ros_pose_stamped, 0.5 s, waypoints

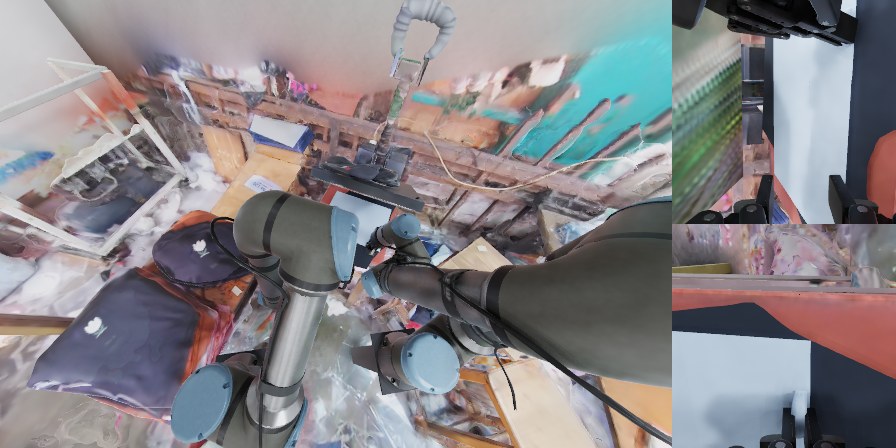R 413 -234 16, 28 9 -96, -86 46 -21, 9. L 418 -104 76, 83 -44 -34, -30 16 -94, 40. Camera 53 5 747, 55 -12 -83, -12 -99 7
right_pose: {position: {x: 0.4131, y: -0.2337, z: 0.0159}, orientation: {x: -0.519, y: 0.842, z: -0.033, w: 0.144}}
right_gripper: {position: 0.0087}
left_pose: {position: {x: 0.4184, y: -0.1037, z: 0.0756}, orientation: {x: -0.420, y: 0.702, z: -0.493, w: 0.296}}
left_gripper: {position: 0.0401}

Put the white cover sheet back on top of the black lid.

right_pose: {position: {x: 0.4105, y: -0.2314, z: 0.0657}, orientation: {x: -0.519, y: 0.842, z: -0.033, w: 0.146}}
right_gripper: {position: 0.0000}
left_pose: {position: {x: 0.4184, y: -0.1038, z: 0.0755}, orientation: {x: -0.419, y: 0.702, z: -0.494, w: 0.296}}
left_gripper: {position: 0.0405}
